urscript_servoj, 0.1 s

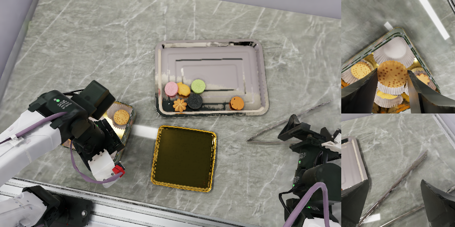R joints 2 76 11 55 14 8, 340 -322 118, 97 -18 -18, -20 -98 -9, 83. L joints -24 83 55 -69 19 108, 189 198 91, -24 -26 -93, -75 66 1, 46. Camera 146 4 767, 23 5 -97, 20 -98 -1
servoj([0.0349, 1.3271, 0.1868, 0.9554, 0.2450, 0.1321]) # right
rq_move(0) # right
servoj([-0.4166, 1.4440, 0.9554, -1.2073, 0.3358, 1.8898]) # left
rq_move(112) # left

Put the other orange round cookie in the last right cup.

servoj([-0.4207, 1.4514, 0.9378, -1.1783, 0.3388, 1.8807]) # left
rq_move(154) # left
